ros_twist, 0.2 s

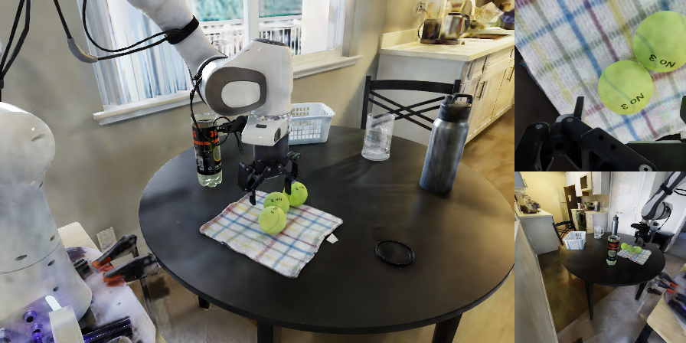R 463 -109 96, -1 0 -100, 96 -29 0, 89. Camera 13 -577 505, 59 67 -46, 74 -67 -3

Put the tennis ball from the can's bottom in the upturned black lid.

twist: {linear: {x: 0.005, y: -0.008, z: -0.092}, angular: {x: 0.00, y: -0.02, z: -0.37}}
gripper: {position: 0.089}
